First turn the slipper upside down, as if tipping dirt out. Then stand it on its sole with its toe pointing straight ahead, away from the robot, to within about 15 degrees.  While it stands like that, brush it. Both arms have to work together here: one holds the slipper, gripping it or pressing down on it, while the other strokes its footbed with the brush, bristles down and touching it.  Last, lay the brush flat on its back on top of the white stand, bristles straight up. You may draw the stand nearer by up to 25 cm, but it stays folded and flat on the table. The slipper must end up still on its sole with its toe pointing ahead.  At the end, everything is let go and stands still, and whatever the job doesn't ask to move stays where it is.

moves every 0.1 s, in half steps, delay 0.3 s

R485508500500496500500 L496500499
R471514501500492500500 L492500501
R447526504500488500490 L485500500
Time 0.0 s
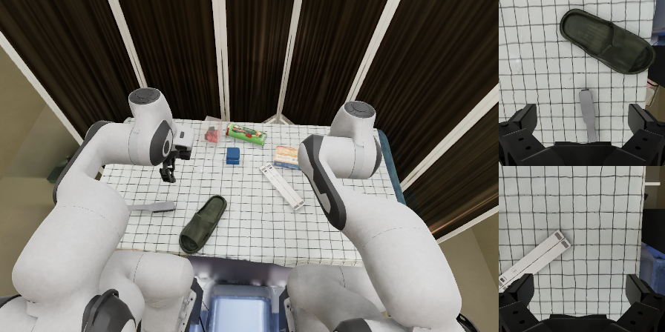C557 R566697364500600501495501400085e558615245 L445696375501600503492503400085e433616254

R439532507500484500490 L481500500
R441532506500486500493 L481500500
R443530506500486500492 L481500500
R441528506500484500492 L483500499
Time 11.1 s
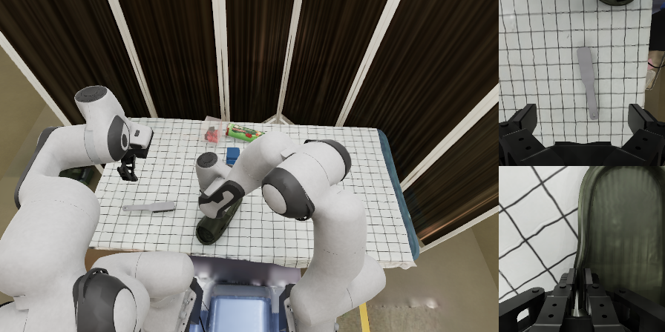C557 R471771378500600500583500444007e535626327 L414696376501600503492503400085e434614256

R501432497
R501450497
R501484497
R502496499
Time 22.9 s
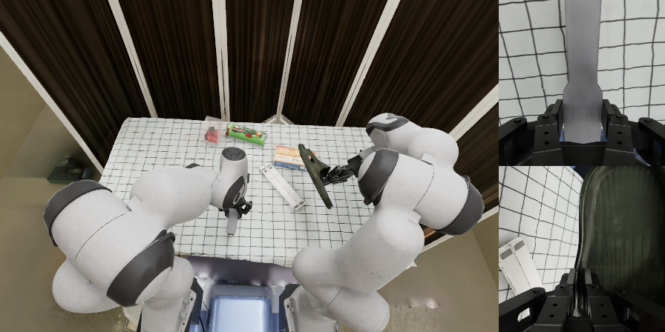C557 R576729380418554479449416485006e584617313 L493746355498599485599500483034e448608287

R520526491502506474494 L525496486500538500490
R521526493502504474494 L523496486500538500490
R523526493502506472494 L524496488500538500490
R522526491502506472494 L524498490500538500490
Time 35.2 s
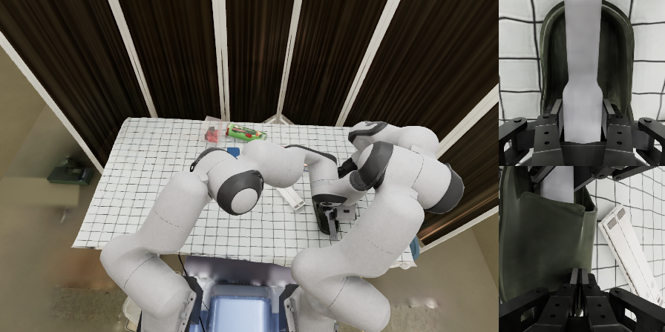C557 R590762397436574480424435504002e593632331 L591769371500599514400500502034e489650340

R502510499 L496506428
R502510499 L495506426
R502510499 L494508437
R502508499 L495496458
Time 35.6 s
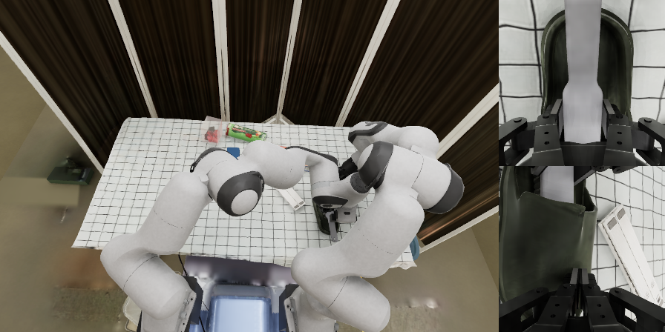C557 R590762397436574480424435504002e593632331 L591768367500599514400500503034e489649338

R502506499 L495484470
R502486499 L498454488
R502468499 L498426501
R501456497 L497428503
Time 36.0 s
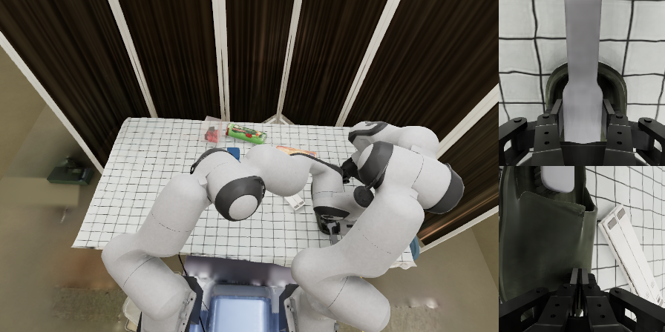C557 R590762397436574480424435504002e593632331 L591768356500599514400500503034e489645335

R501452496 L496450499
R501476496 L497486497
R501494496
R501502496
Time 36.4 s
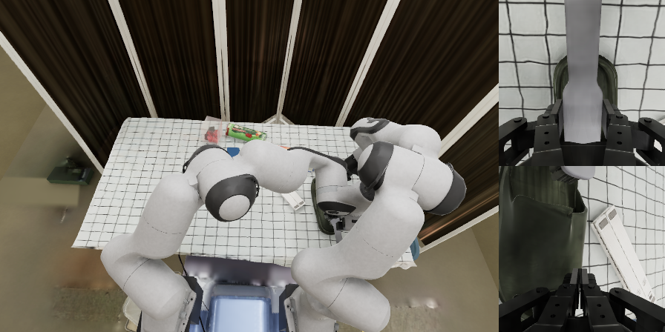C557 R591756397436574480424435504002e592630329 L591755356500599515400500502034e486639332

hold
R503496501
R502496499
hold
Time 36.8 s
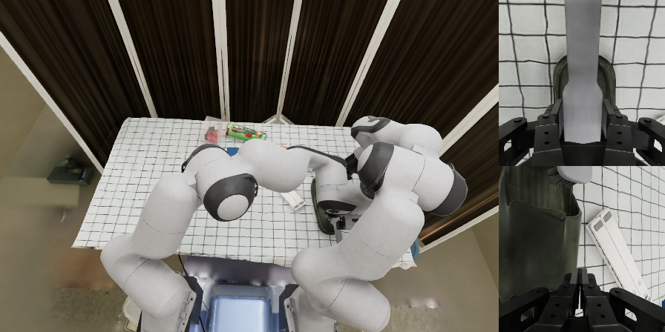C557 R590755397436574480424435504002e591629328 L591754356500599514400500502034e485638332

hold
hold
hold
hold
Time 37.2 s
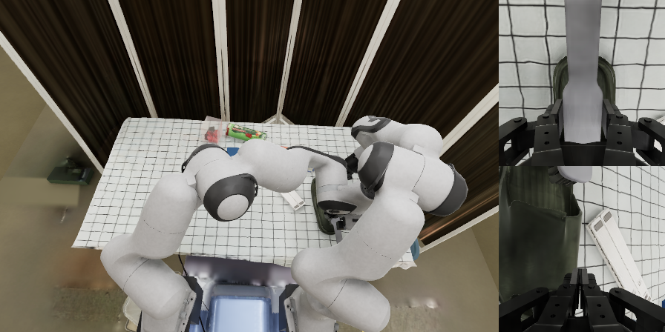C557 R591754397436574480424435504002e591629328 L591754356500599514400500502034e485638332

R498488501499502504499 L492488509498500494490
R496476499499504509499 L487476517497500490490
R492452502499510517514 L464460539494498481490
R488436502498514521510 L451456551490498474490
R486434502498516521516 L444468556488498470490
R488440502498514520508 L447482551489500472490
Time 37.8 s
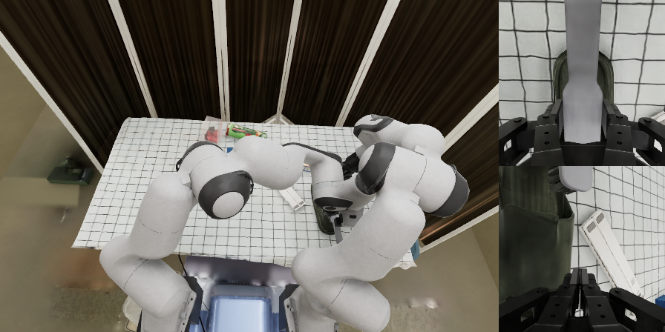C557 R590751397432571481427432507003e592628326 L589750359505599512400505502034e481635333

R486450502499512517507 L462490537490500476490
R488450502499510517510 L462486539490498476490
R489448504499512517510 L456484548490498474490
R488448502498512520507 L456486546490500474490
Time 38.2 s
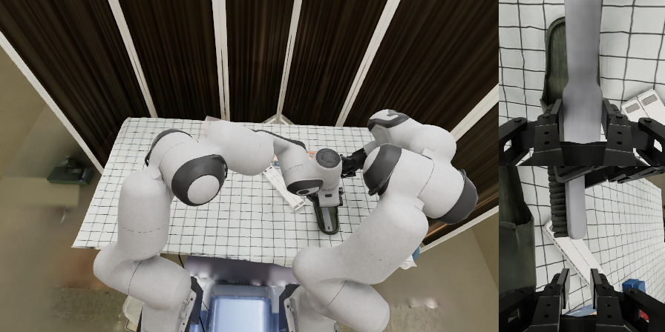C557 R588739397422561487437423514021e592625323 L579744370522597506402522500034e468628336

R490448501498512520509 L458488545490500474490
R490444501498512520509 L463484543489500472490
R490448503499512517506 L467484542490500474490
R486448502500514519506 L471480547488498470490
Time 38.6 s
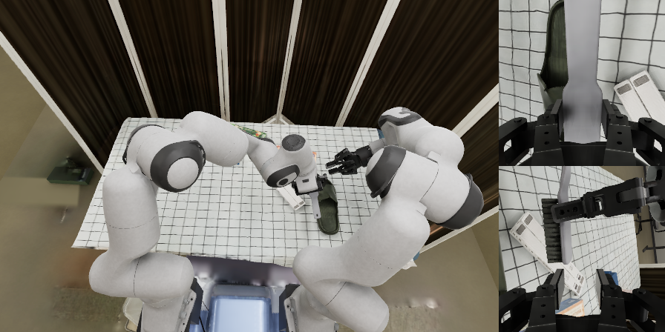C557 R585727397413549493451416521032e592623319 L569741380540592499409540496034e453627342

R482448502497516524506 L482470550487498464490
R488466502499510515506 L491478530490500476490
R490480503499510515500 L495476531490500476490
R483484505498516521500 L514462531488500470490
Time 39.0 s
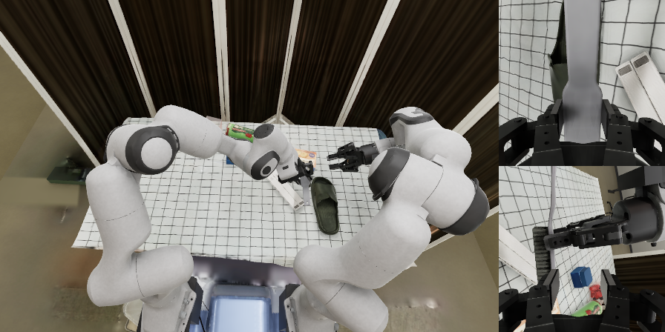C557 R583716397407536501465410526043e592621316 L562737390558581494418557491034e437634351

R477486501498520528500 L514448550485498461490
R481492500498518526500 L494462559483498461490
R478488503498516526500 L501458550486498463490
R478490505498518526500 L512454544486498463490
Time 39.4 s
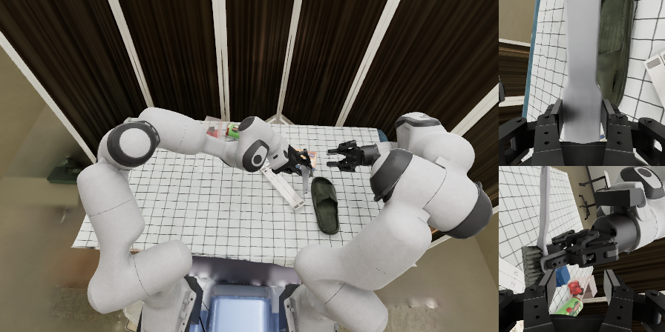C557 R580711397403523509481407530046e592621315 L562730398574567488432572485034e423647359

R480492504498520526500 L509458548486498463490
R480490504498518526500 L504458551485500461490
R475490506499516523500 L506464544487500466490
R473492509498514521500 L513470536489500472490
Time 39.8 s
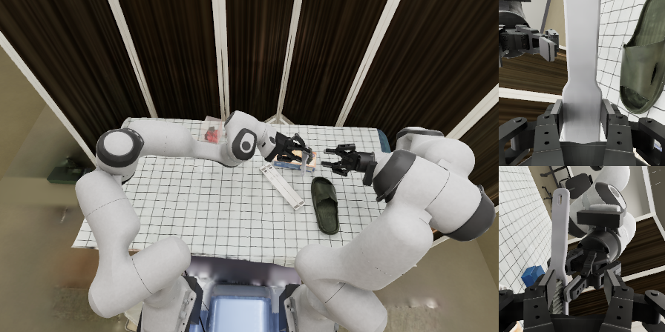C557 R576709397402507519500406534046e593621314 L562722407587546485451584476034e411666365

R468494510500510513500 L524482515493498485490
R468494512502506506500 L524494503496500493490e521502508
R471494515 L518502498e519486507
R482496510500504500500 L511502503
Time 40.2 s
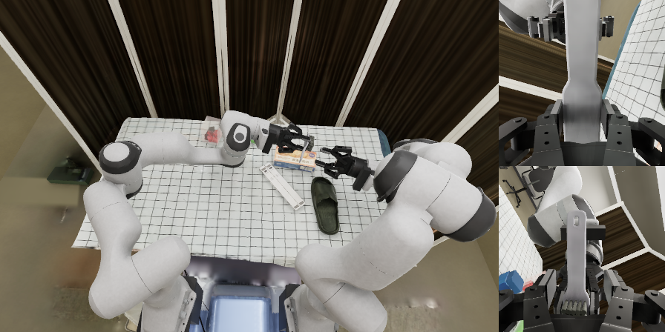C557 R570707398405489531521409534046e593621314 L563714417596521482474591467034e407686367

R488500508498502501488 L508504504
R490500507498502501488 L506506500
R486498509500502500491 L508506499
R486498509 L508506499
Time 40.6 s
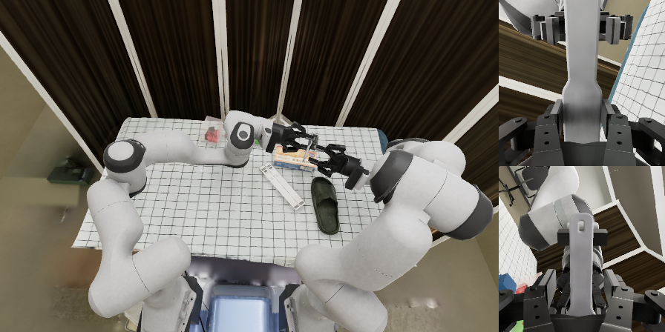C557 R564706399406488532523409534044e591620314 L566713417596519482476591466034e410685368

R487498506 L508506499e509486503
R490500507502502499473 L507506502e509484501
R492500507502502499473 L505506503
R496500506500502500470 L503504503
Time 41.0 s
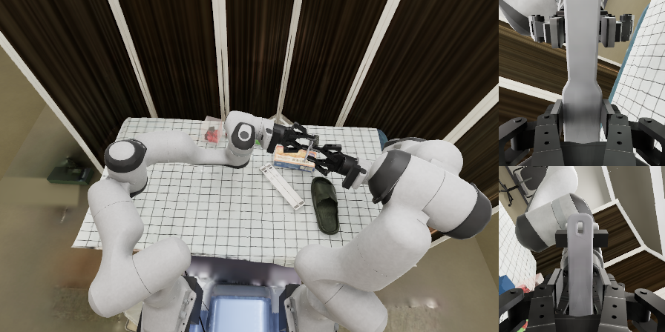C557 R562705400406488533524409534033e590619314 L567713416596519482476591466034e410685368

R497502503500500500477 L503506501
R497500503500500500477 L503506501
R497500503500500500477 L503504501
L503504501e504488501
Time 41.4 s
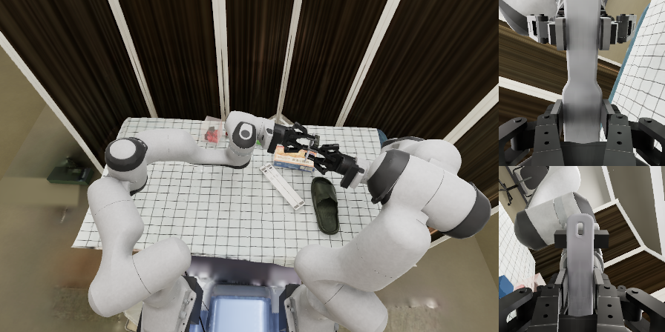C557 R561705401406488533524409534023e589619314 L568713416596519482476591466034e411683368

Le504488501
hold
hold
hold
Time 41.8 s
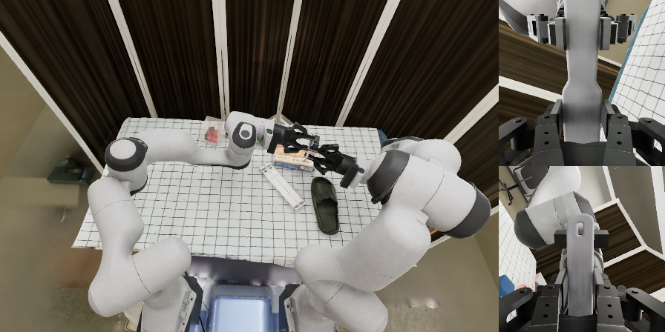C557 R561706401406488533524409534023e589619314 L568713416597519482476591466034e411683368

hold
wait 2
L494502500499500498522
L488500502499500498522
R498500501 L462494506500500500522
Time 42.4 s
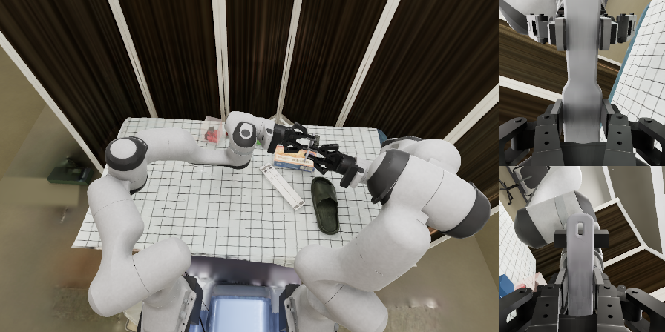C557 R561706401406488533524409534023e589619314 L568713417597519482476591466034e411682368

R507506502501500496490 L437486507501500502515e454470481
R506520498501496489490 L424482505501502504507
R498528494499488484490 L429486502502504508500
R490544495500482475490 L457494497504504511500
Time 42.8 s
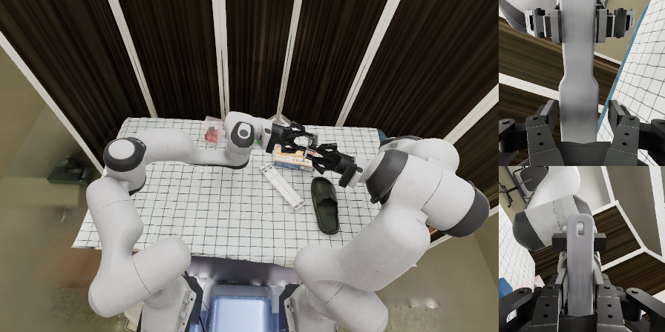C557 R559705401406488532524409534023e589619314 L564714418597519483476591466053e409682367

R491550497501478470490 L473500496505504515500
R492556496500478468490 L479502494505504517500
R492554494501478470490 L475502495505504517500
R491556492501476470490 L473504496504504518500
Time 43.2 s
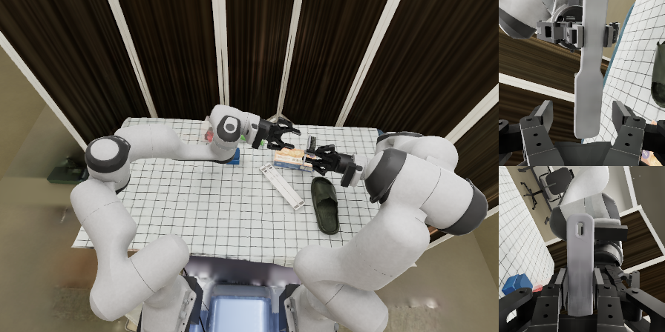C557 R559710400403498525511407535023e589620315 L553712419595524482471590468056e402675363

R492554494500476468490 L475504495504504518500
R492556496500478468490 L475504495505504517500
R494554494500478468490 L475502495505504515500
R493550492503478470490 L473504496503504516500
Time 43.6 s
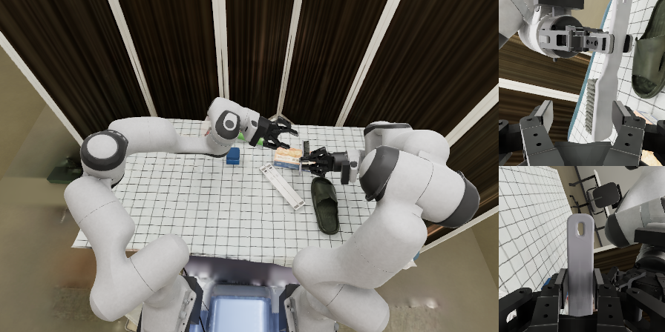C557 R556722399403522507481408533023e587621319 L549713419591538481458587473056e403664361

R494548496505478469490 L473504496504504518500
R495538497509478470490 L475504495504504518500
R497532497511478469490 L477502495504504518500
R497524497514478470490 L476504497505504517500
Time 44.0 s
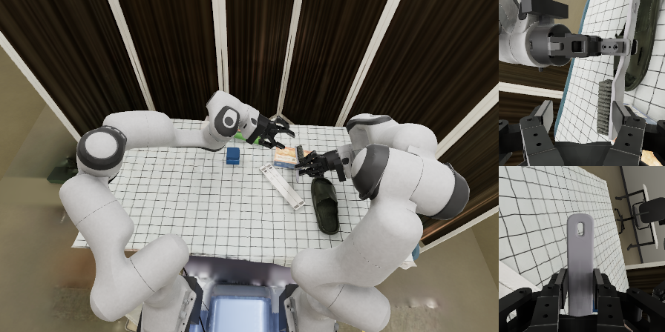C557 R555733397410544492456414526023e583621321 L545714419585549481448582478056e404655358

R496526495514478470490 L474506498505504517500
R496526495514478472490 L475504495504504518500
R498526494514478472490 L475504495504504518500
R498524494516480472490 L474504498504504518500
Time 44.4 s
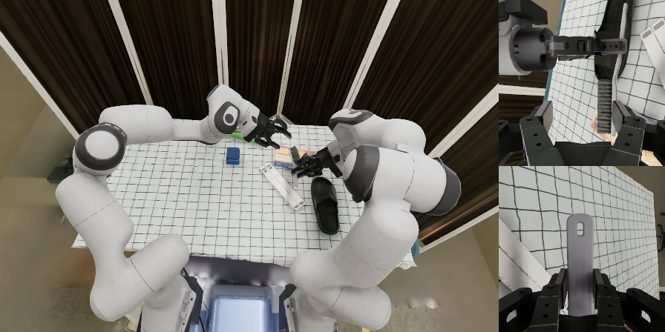C557 R553739397424563482435424510023e578619321 L541714419578560482437576483056e407647355

R498524494516480470490 L476504497503504516500
R496524495516478470490 L476506497503504516500
R497524497514478470490 L476506497504502518500
R499526498514480472490 L475504495504502518500e524462478
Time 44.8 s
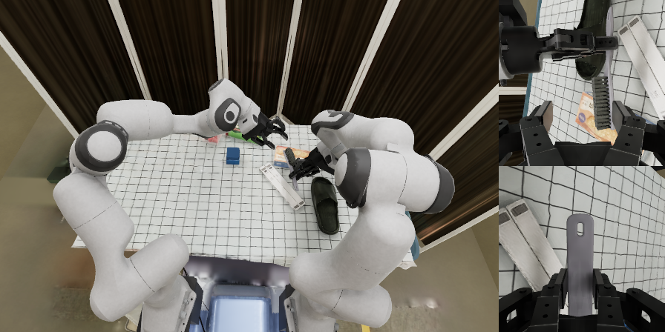C557 R553744396441578479421439491023e573617319 L536715419569570482428568488056e410641351

R499524496516480472490 L475502495505504517500
R499522496516480470490 L475504495504504518500
R497522497516478470490 L476506497504504518500
R497522499514480472490 L476504497503504516500
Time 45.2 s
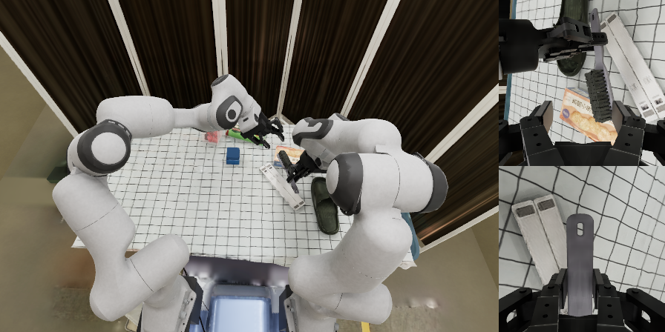C557 R552749395462590481414458472023e568615317 L532716419560579484420559492056e414635348

R502520499513484475490 L478504497502502514500
R504514499511488482490 L482504495501502510500
R502510499510488484490 L484504497501502510500
R502512499509486482490 L484504495501502510500
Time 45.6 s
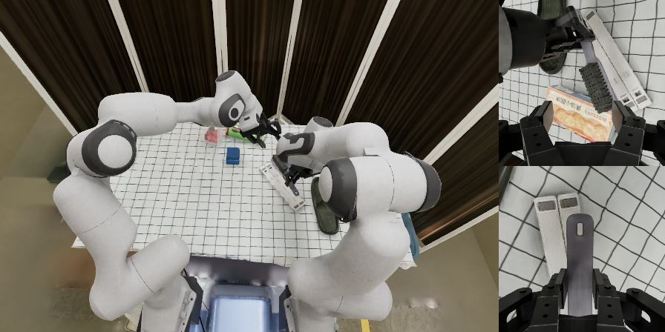C557 R551754395483598486413479455023e564614315 L528717418550585486413550496056e418630345

R500514500509488482490 L482502497501502510500
R498510501508492487490 L486502496501502508500
R503508503507492489490 L488504495500500506500
R503504503504496492490 L491502497
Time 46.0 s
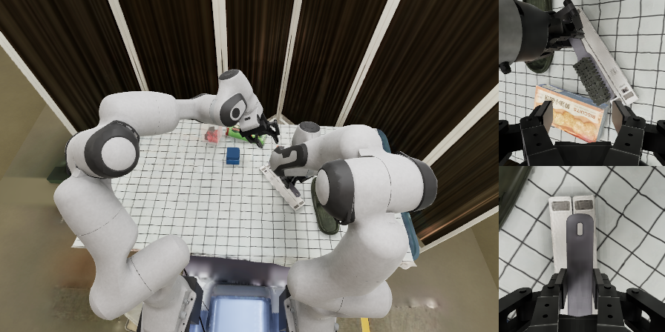C557 R550756394496600491416492446023e562614314 L526717418544589488410544499056e420628343

L492502496
L492502496
R503502503 L494502496
L494500496
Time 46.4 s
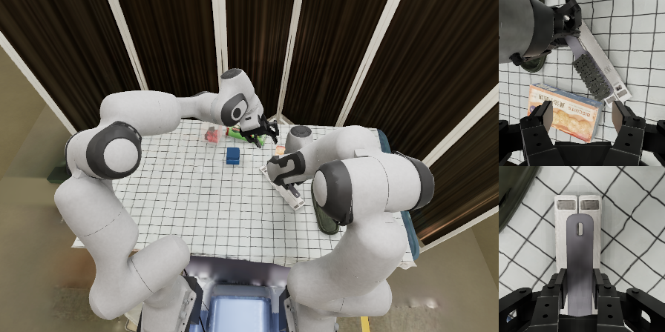C557 R550757394503600495418499443023e561614314 L525717419541591489409541499056e421627342

L496500495
L497500497
hold
hold
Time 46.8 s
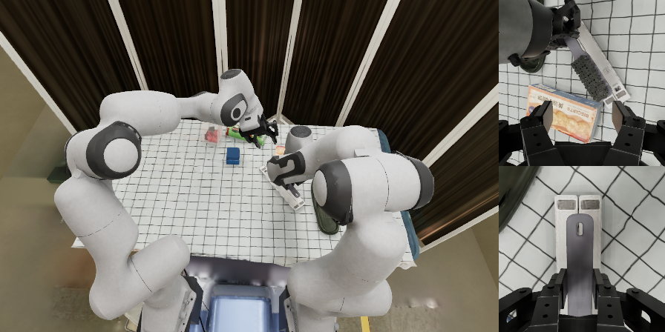C557 R550757394503600495418500443023e561614315 L524718418541591488409541499056e421627342

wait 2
R500512500
R500524500
R500534500
R501532502
